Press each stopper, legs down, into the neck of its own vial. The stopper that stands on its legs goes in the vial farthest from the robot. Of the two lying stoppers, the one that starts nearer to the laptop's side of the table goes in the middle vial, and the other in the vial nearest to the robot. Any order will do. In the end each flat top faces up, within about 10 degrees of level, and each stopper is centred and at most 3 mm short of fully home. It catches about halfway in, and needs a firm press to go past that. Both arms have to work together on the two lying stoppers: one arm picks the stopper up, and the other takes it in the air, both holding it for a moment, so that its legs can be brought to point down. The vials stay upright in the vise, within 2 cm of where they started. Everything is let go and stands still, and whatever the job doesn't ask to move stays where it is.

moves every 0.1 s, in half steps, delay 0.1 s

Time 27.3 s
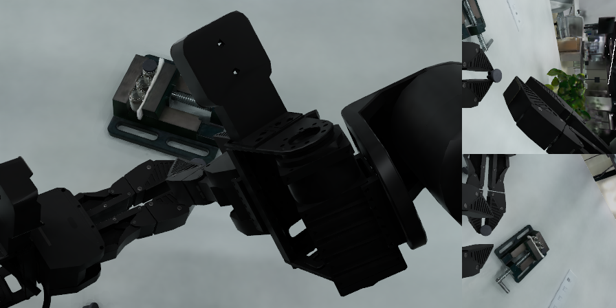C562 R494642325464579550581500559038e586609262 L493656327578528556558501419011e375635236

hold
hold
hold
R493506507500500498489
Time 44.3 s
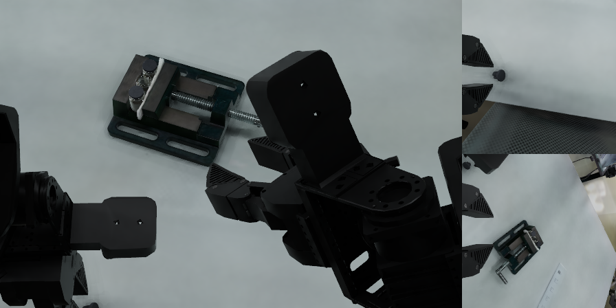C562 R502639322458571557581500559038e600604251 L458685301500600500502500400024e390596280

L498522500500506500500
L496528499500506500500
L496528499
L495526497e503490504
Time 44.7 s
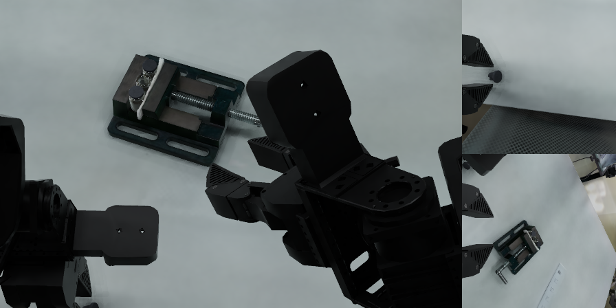C562 R502639322458571557581500559038e600604251 L458690302500600501498501400024e390596280

L495524497e505488505
L495514505
L498510500
L500504500500502500476
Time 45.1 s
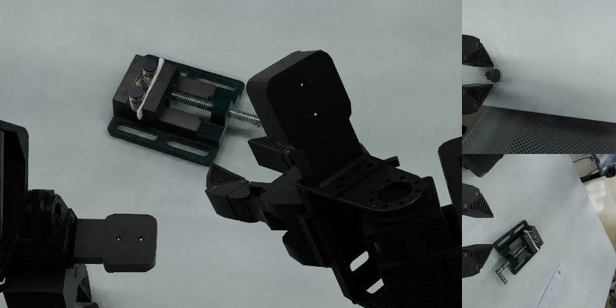C562 R502639322458571557581500559038e600604251 L457693302500600500498500400024e390595280

L500502500500502500476
L500500498500500500483
L500500498500500500489
L500500498498500500489
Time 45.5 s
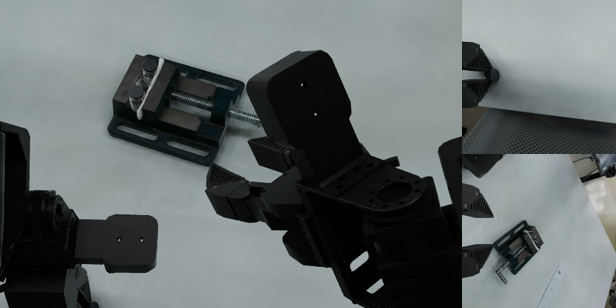C562 R502639322458571557581500559038e600604251 L457694302500600501497501400011e390595280

L500500498498500500489
L502476502503498493490
L505452503505494485490
L514444512510488474490
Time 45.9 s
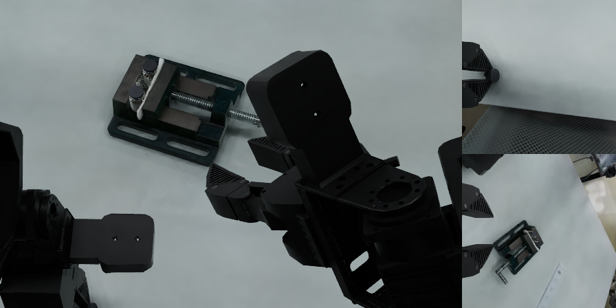C562 R502639322458571557581500559038e600604251 L457690301505600501500501400011e386594278

L525448518511486468490
L532458519509486468490e450498458
L536466522511486468490e459502461
L535470524511486468490
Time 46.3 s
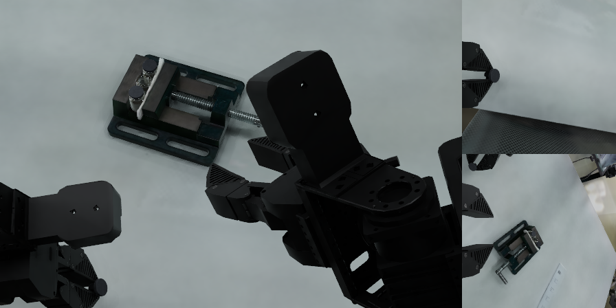C562 R502639322458571557581500559038e600604251 L464680306527596511511508401011e376594269

L532472521508486466490
L534472520508486466490
L534474520509486468490
L534474520509486468490
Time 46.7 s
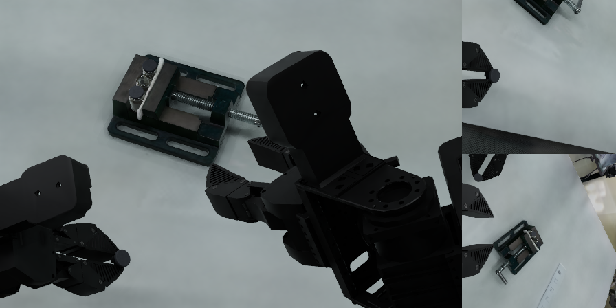C562 R502639322458571557581500559038e600604251 L471674311547586522523511403011e370596262

L534474520509486468490
L532474521509486468490
L534474520509486468490
L532476521507484468490
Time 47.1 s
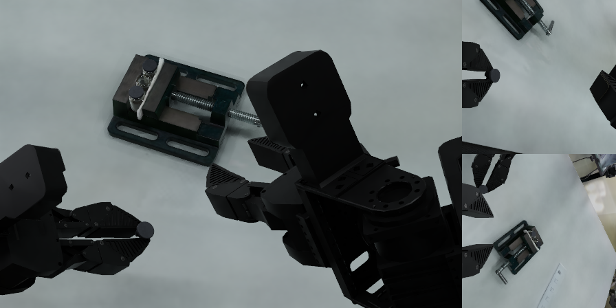C562 R502639322458571557581500559038e600604251 L478668317563570533536512407011e366599256

L532478521507484468490
L530478521509486468490
L530480519509486468490
R489502504 L526484520507486470490
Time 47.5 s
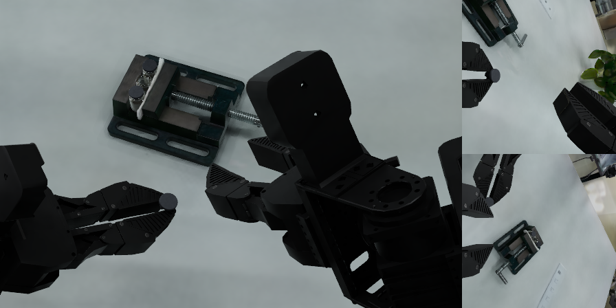C562 R502639322458571557581500559038e600605252 L485661322573551545548508413011e366602254

R481506507 L525488514506490475490
R479506508 L520490513504492479490
R481504509 L516494509502494486490
R481504509 L512496508502494489490
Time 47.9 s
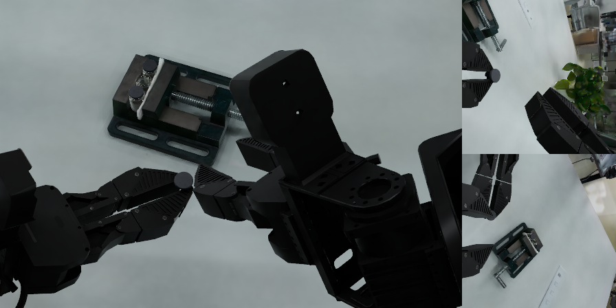C562 R499641323458571556581501559038e597606254 L490658325577538552555503416011e367607254

R483502509 L509494506502496489490e506522497
R487502508 L511496504502496489490e506522497
R487502508 L509494506502496489490
R485502509 L511494506503496491490
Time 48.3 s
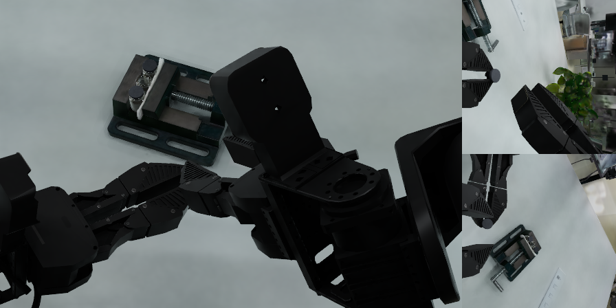C562 R496642324458571556581501559038e595607256 L492656326578530555557501418011e368610254

R487502506 L507498507501496494490
R495500505 L504500501
R499498504
hold
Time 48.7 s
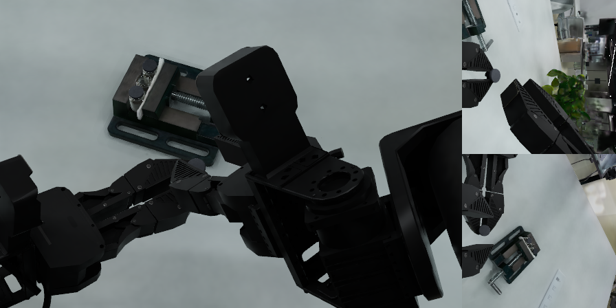C562 R494642324458571556581501559038e594607257 L493655327578528556559500419011e369612254

hold
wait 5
R493508507504500499489
R486516513506500497489
R485516505502500500491
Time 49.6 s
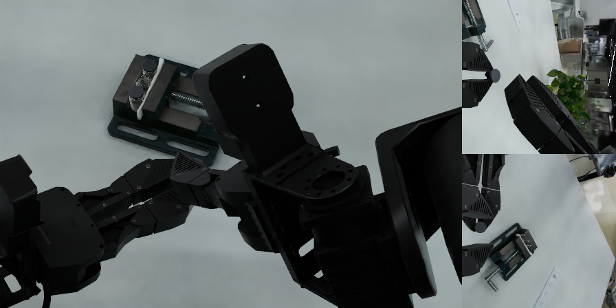C562 R493643327459570559581498559031e593608257 L493656327578528557559500419011e369612254

R489516504502500500500
R491516508504500499500
R488516502
R492516499
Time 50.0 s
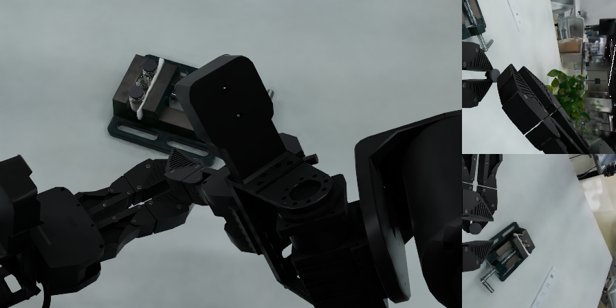C562 R491645328460569561581496558028e591610258 L493656327578528557559500419011e369612254

R496516501
R498518498
R498512498
R497512496
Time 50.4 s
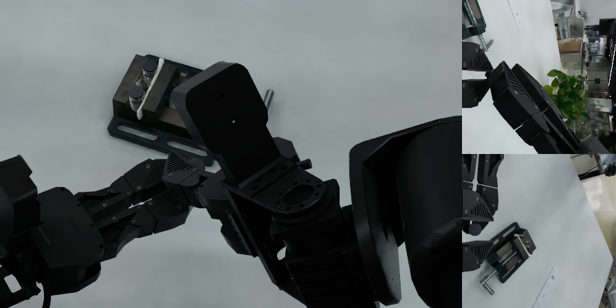C562 R491647328460569561581496559028e590611258 L493656327578528556559500419011e369612254

R498510498
R497510496
R498506498
R498504498
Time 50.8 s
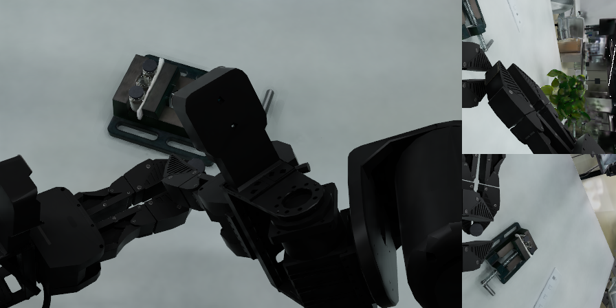C562 R491649329460569561581496558028e590611257 L493656327578528556559500419011e369612254

R498504498
R497502496500500500473
R497502496500500500473
R500502498500500500480
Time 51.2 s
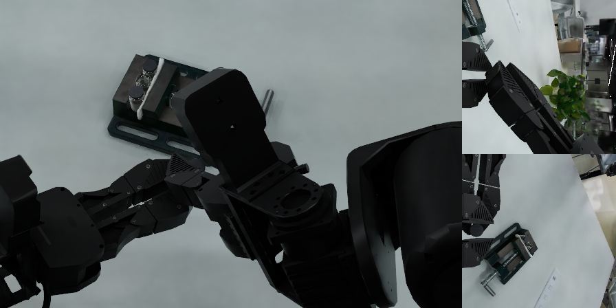C562 R491649328460569561581496559018e590612257 L493656327578528556559500419011e369612254

R500502500500500500483
R500500500500500500483
R502500500500500500483
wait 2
L500500500500500500519
L500500500500500500519
L500500500500500500517
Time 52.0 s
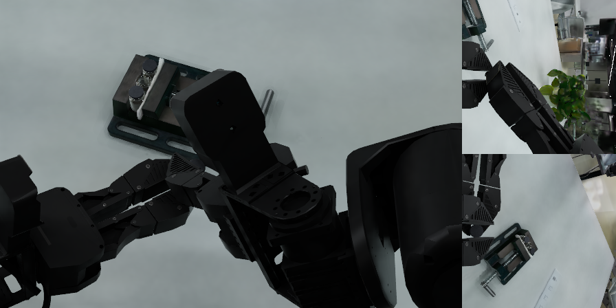C562 R491649328460569561581496558018e590612257 L493656327578528556559500419022e369612254

L500500500500500500508
hold
hold
hold
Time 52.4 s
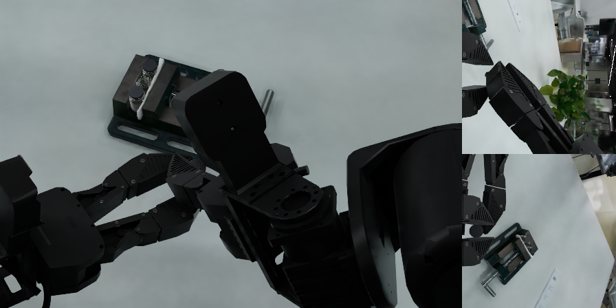C562 R491649328460569561581496559018e590612258 L493656327578528556559500419029e368611253

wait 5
R497490505 L479496483
R494480511500502500490 L456494469
R484496535500508500490 L444508469495500507500
R477518555498514500490 L445518477490500512500
R475530553498514500490 L451516486490498512500
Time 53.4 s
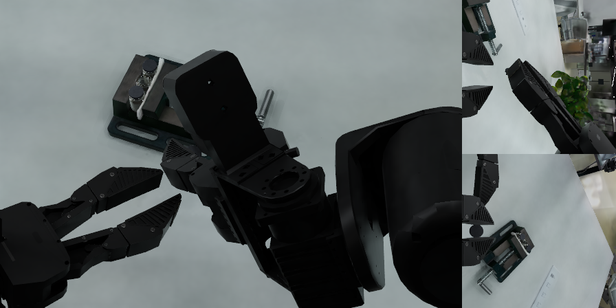C562 R489649334463569562584496554018e586612261 L482657322576533556559499419029e364606248

R475530553498512502490 L462520503489498516500
R475534555498514502490 L472526513487498520500
R476534551498514500490 L477520518489498518500
R474536549498512500490 L477522518489498516500
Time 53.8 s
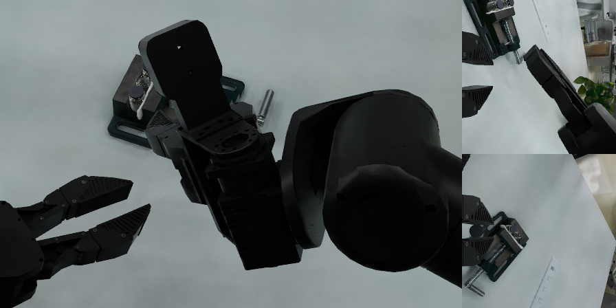C562 R484655345468569565589497546018e576615265 L476663323570548553561499421029e362602246

R473536555498514500490 L473526521487498519500
R474534551498512500490e442516514 L474524523487498519500
R473532552498512502490e440512515 L481516520491498516500
R475534553496514503490 L487512517494498511500
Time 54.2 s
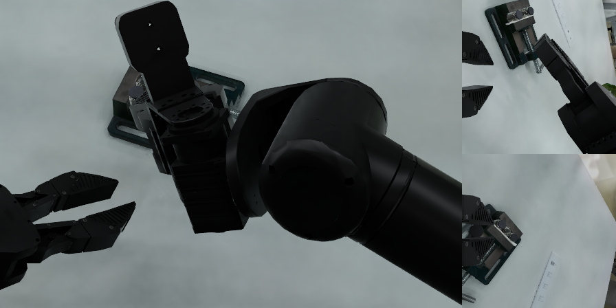C562 R480662356474569567592498538018e566617268 L470668326562561549562499422029e362601248

R478532549496512501490 L488508512495498509500
R483516529500508500490 L492506510497498505500
R488510526500506500490 L497500507
R486514525500506500490
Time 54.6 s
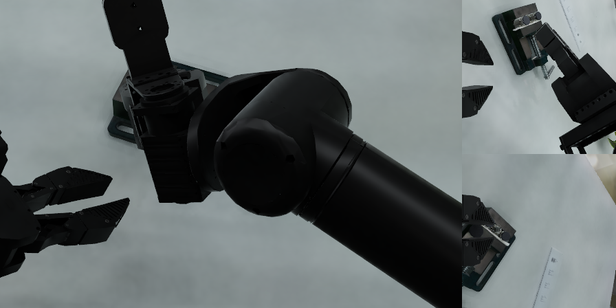C562 R477667363478571567595499532018e557617270 L469670328560564548563500422029e363601250

R488512526500506500490
R487510520500504502490
R491506518500504502490
R492506514
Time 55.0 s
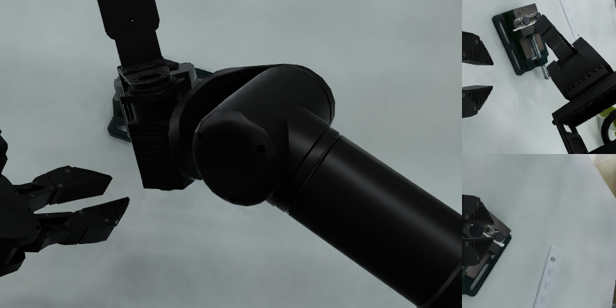C562 R475669368480571568596500529018e552616271 L469670328560564548563500422029e363601250

R490504514500504500490e485482509
R493504516e486480511
R495502515
R495502509500502500490
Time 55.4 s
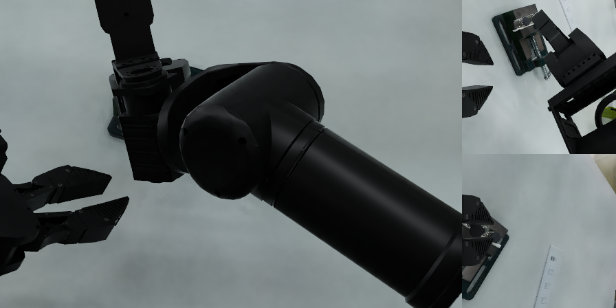C562 R474671370481571568596500527018e549614272 L469670328560564548563500422029e363601250

R495500505
R496498503
R498496502
R498496502
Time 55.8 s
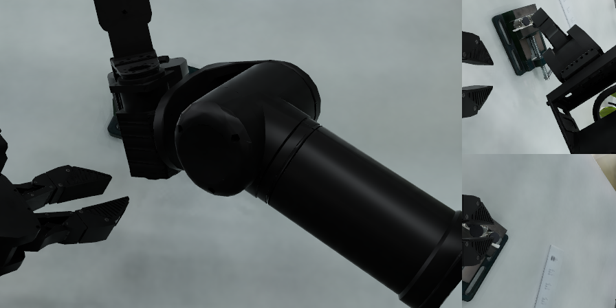C562 R474671371481571568596500526018e548614273 L469670328560564548563500422029e363601250

R498496502
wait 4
R497500507
R496502513
R495504517
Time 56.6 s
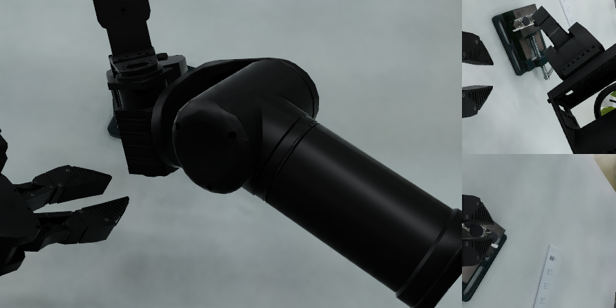C562 R473671372482571568597500526018e547613273 L469670328560564548563500422029e363601250

R495506517
R496510513
R497512509
R499516504
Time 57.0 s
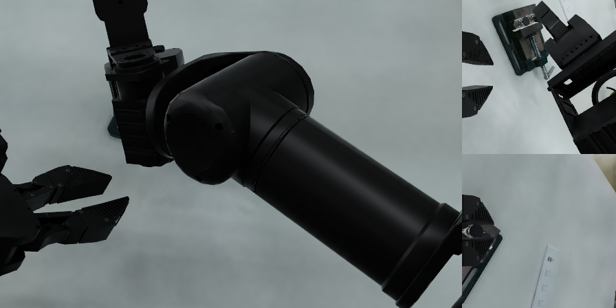C562 R473673375482571568597500526018e544612273 L469670328560564548563500422029e363601250

R498516500
R498516498
R500518498e498494502
R500520498e496494503
